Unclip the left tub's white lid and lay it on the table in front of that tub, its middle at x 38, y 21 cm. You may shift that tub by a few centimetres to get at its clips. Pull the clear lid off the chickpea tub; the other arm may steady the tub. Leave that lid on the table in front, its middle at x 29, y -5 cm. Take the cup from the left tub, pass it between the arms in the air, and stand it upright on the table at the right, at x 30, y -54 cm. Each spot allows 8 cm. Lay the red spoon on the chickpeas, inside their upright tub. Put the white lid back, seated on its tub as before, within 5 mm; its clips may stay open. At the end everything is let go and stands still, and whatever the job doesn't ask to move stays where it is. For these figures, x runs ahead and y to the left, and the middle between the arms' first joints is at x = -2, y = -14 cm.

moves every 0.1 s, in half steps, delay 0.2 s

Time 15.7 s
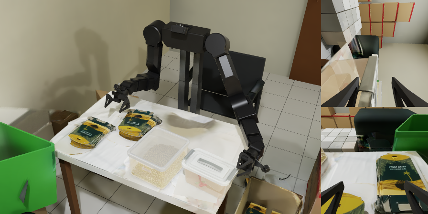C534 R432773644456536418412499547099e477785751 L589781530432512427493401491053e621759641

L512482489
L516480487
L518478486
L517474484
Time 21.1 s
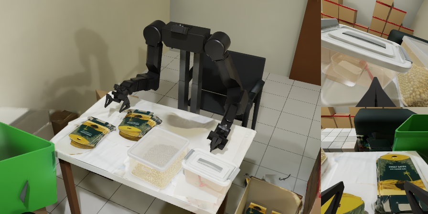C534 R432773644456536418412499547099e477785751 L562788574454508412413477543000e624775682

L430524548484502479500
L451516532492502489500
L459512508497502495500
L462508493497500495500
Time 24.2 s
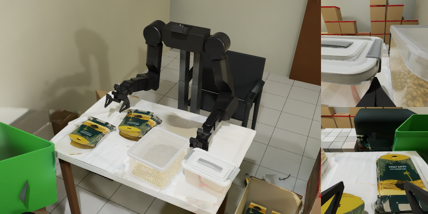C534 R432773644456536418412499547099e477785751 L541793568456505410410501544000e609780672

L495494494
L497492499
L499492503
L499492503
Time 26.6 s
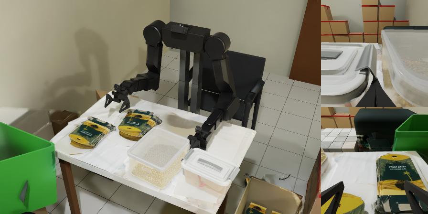C534 R432773644456536418412499547099e477785751 L536788569446506416416500554000e611778669

L500472500497510499500
L504468503496508500500
L505464504496508500500
L511470512496506500500
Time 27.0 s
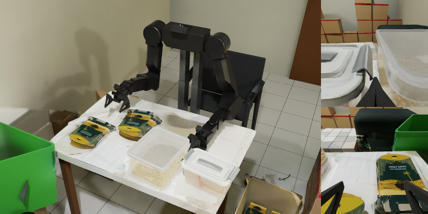C534 R432773644456536418412499547099e477785751 L536787570440507420420500560000e614777668

L520486517
L525502521
L522506511
L520500508
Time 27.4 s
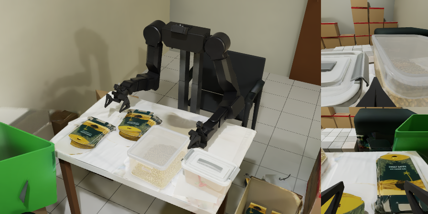C534 R432773644456536418412499547099e477785751 L536783574437505422422500563000e617776669

L519496506
L522500511
L523504510
L523502510
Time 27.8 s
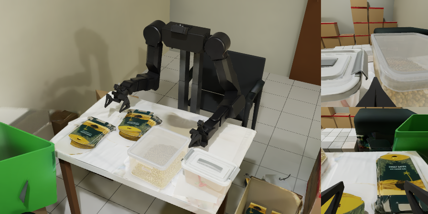C534 R432773644456536418412499547099e477785751 L537783576437505423423500563000e619776671

L521500505
L516500501
L514500497
L513500495
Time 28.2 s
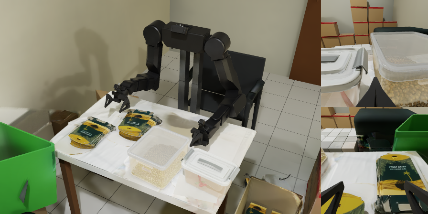C534 R432773644456536418412499547099e477785751 L538783578437505423423500563000e620775673

L513502495
L510502497
L506504499
hold
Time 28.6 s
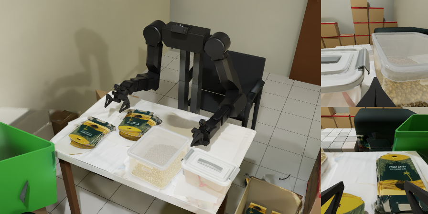C534 R432773644456536418412499547099e477785751 L540783578437505422422501563000e621775673

hold
hold
hold
hold
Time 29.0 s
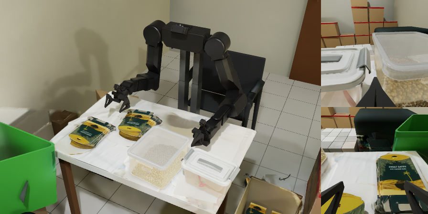C534 R432773644456536418412499547099e477785751 L540783578437505422422501563000e624773672

L517484511502508487540
L532466522504516473540
L538448507498522467540
L523444488498524470528
L514452475498522470516
L510450468496522471507
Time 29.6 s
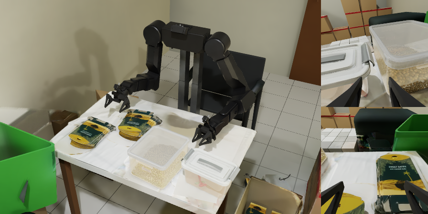C534 R432773644456536418412499547099e477785751 L547780580431525432433512573053e634765668

L509458466498522470500
L510470463501522468500
L511480460501522468500
L513486459501520468500
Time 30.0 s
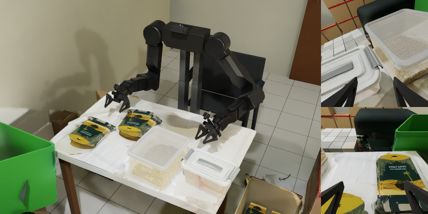C534 R432773644456536418412499547099e477785751 L550772575428541444450525583059e640753655

L509494461501518468500
L507496462501518468500
L506496463503518467500
L508496460501518468500
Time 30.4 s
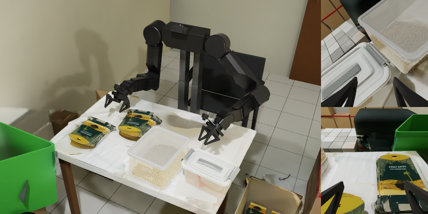C534 R432773644456536418412499547099e477785751 L552771569432558456470533590059e640743643

L506496456501520468500
L510502454502518465500
L509500452501516468500
L504500457502518470500
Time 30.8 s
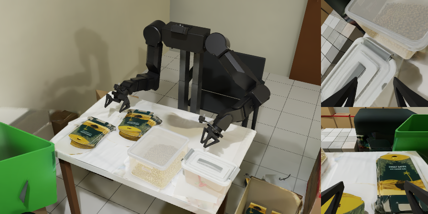C534 R432773644456536418412499547099e477785751 L554771564442575467493535593059e635735632

L501502459503518467500
L490502460504518469500
L485502463503520471500
L489502463503520471500
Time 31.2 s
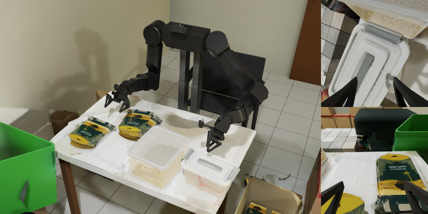C534 R432773644456536418412499547099e477785751 L558771556458588475514533593059e627727622

L491500462504520469500
L489498463504520469500
L481496476503512485500e452446464
L482496482501510486500e457442470
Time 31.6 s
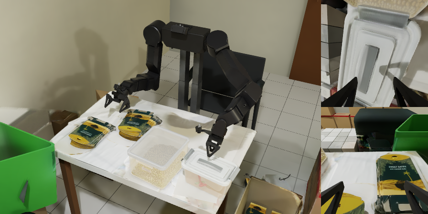C534 R432773644456536418412499547099e477785751 L560773550477596482535525590059e617719613

L505502479499514473500
L502494474501510477500
L481492485501508488500
L475494491502510490500
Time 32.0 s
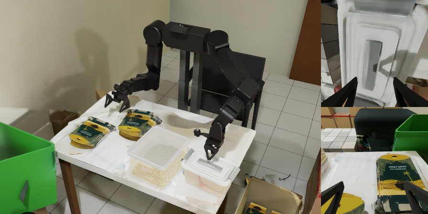C534 R432773644456536418412499547099e477785751 L561773546488598485543519588059e609710608

L493498486500510487500e453452484
L494492480501510484500e445444481
L497488477498512479500
L485492485500508487500
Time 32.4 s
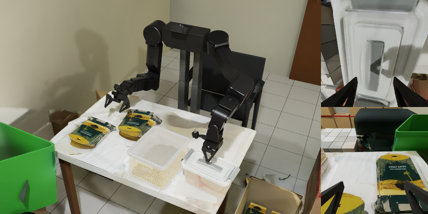C534 R432773644456536418412499547099e477785751 L561774544494599487550514585059e601704605

L485494492498506492500
L490490494
L494488492
L494488492
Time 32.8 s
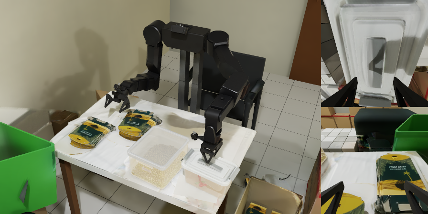C534 R432773644456536418412499547099e477785751 L560774543499599489554510584059e596700604

L494488492
L491490496
L490496498
L491500500
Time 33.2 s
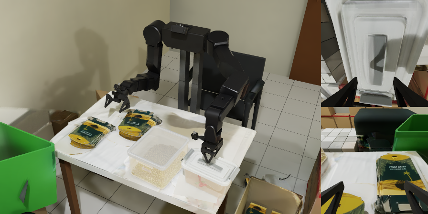C534 R432773644456536418412499547099e477785751 L560773543499599488553511584059e595699604

L496500500
hold
hold
hold
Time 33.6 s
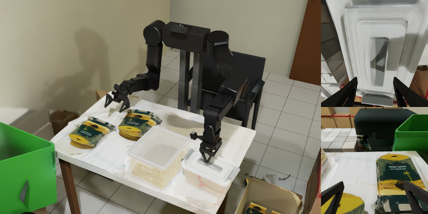C534 R432773644456536418412499547099e477785751 L559773543499599488554511583059e594699604

L503514501504500495500
L504526500508500494500
L503532501509500491500
L501522502505500493500
L504516500
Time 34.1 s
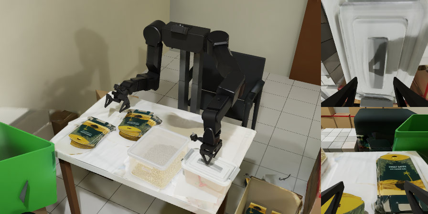C534 R432773644456536418412499547099e477785751 L559777543502600492555506583059e590699603

L506514499
L507518501e490498498
L506524503e487500500
L510520502
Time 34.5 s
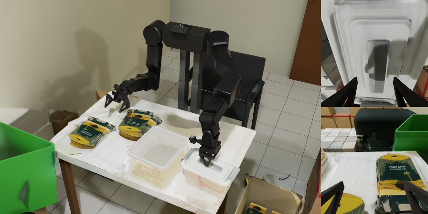C534 R432773644456536418412499547099e477785751 L558779543502600492554505584059e586699603

L504514498
L499512503
L500510504
L498508505
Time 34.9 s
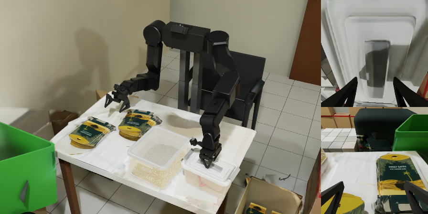C534 R432773644456536418412499547099e477785751 L560781542503600492555505584059e585699603

L500510504
L498510505
L500510504
L500508504
L502508504
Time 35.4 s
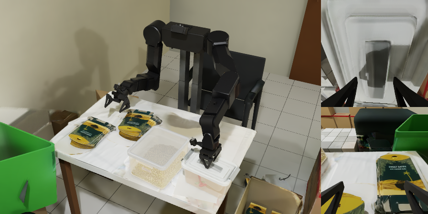C534 R432773644456536418412499547099e477785751 L559781542503600492555505584059e584699603

L503508505
L504506503
L499504503
L501504502
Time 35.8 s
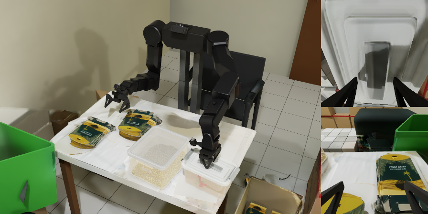C534 R432773644456536418412499547099e477785751 L559782542504600492555505584059e584699603

L501504502
L501504502
L501504502
L501502502
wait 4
L501502502500500500492
L502502504500500500492
L501500502501500502484
L500500500501502502484
L499500498499502503484
